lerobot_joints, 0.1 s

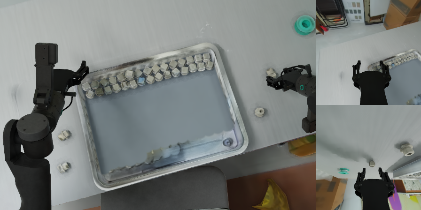R joints 78 70 -120 -95 -92 -18 7, 433 -350 48, 48 17 -86, -35 94 0, 49. L joints 8 16 0 -125 -19 62 1, 462 221 200, 79 -13 -60, -17 -99 -1, 72. Camera 127 22 1134, 22 -2 -98, -8 -100 0
{"right_j1.pos": 78.4, "right_j2.pos": 70.1, "right_j3.pos": -120.1, "right_j4.pos": -95.1, "right_j5.pos": -92.3, "right_j6.pos": -18.4, "right_j7.pos": 6.6, "right_grip.pos": 68, "left_j1.pos": 8.2, "left_j2.pos": 16.3, "left_j3.pos": -0.4, "left_j4.pos": -125.5, "left_j5.pos": -19.2, "left_j6.pos": 62.2, "left_j7.pos": 1.2, "left_grip.pos": 100}

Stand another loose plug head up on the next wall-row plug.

{"right_j1.pos": 76.7, "right_j2.pos": 68.7, "right_j3.pos": -120.6, "right_j4.pos": -93.0, "right_j5.pos": -92.2, "right_j6.pos": -16.1, "right_j7.pos": 5.9, "right_grip.pos": 62, "left_j1.pos": 8.2, "left_j2.pos": 16.3, "left_j3.pos": -0.4, "left_j4.pos": -125.5, "left_j5.pos": -19.2, "left_j6.pos": 62.2, "left_j7.pos": 1.2, "left_grip.pos": 100}
